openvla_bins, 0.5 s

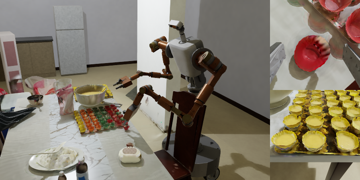R -187 -33 2341, -88 44 -17, -34 -34 88, 84. L -61 226 1704, -40 79 46, 38 -32 87, 50. Camera 857, 0 -94 -34

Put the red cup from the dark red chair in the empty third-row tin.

128 128 128 128 128 128 253 128 151 135 127 129 129 151
